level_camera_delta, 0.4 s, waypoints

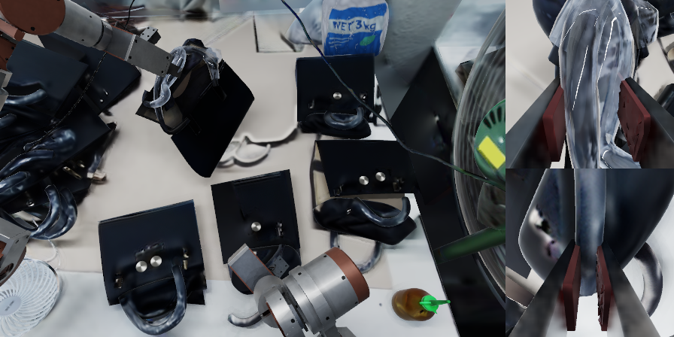R -17 655 77, -11 96 26, 67 26 -70, 8. L -198 449 473, 43 83 36, 79 -15 -59, 26. Camera 730, -4 89 45, 100 5 0

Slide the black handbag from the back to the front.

R486512454500504500492 L534545509501501500474
